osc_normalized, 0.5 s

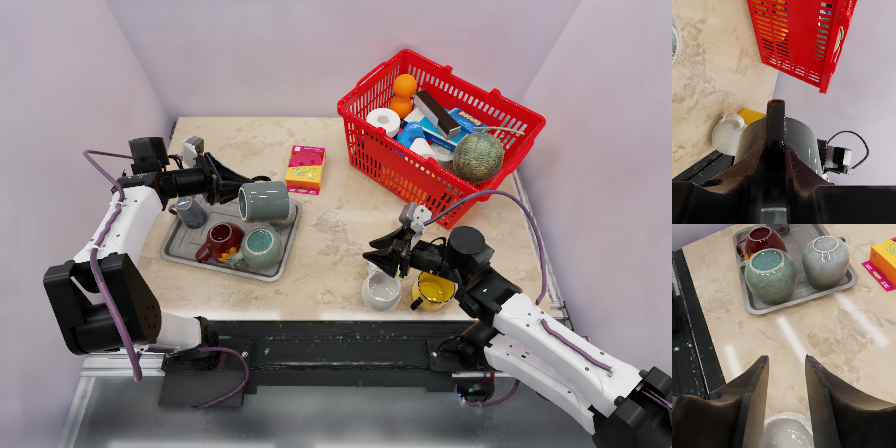R 188 -67 203, 42 89 -16, 88 -44 -15, 30. L 330 206 238, 46 -81 -37, 24 -29 93, 14. Camera -108 11 855, 48 0 -88, 0 -100 0

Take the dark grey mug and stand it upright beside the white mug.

[0.030, 0.080, 0.232, 0.244, -0.109, 0.223, 0.31, -0.072, -0.277, 0.059, -0.242, 0.168, -0.190, 1.00]
